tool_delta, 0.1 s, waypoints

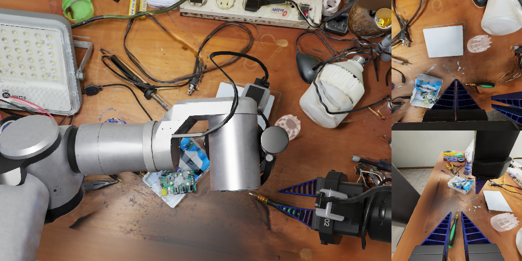R 156 915 31, -85 50 14, 16 0 99, 25. L 86 930 117, 15 98 12, 93 -10 -35, 5. Camera 1011, 0 99 17, 100 0 0

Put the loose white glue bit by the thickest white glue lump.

R498499483500500500501 L509515503502501504495
